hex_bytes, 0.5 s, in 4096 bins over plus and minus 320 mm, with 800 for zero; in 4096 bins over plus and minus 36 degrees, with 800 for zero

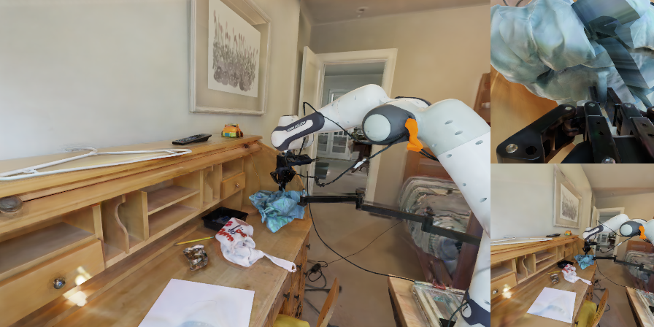R 189 352 1096, 0 99 10, -91 5 -41, 9. Camera 550, 1 21 98, 100 -3 0

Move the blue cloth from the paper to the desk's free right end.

8277FD8D98057F77EEFFD
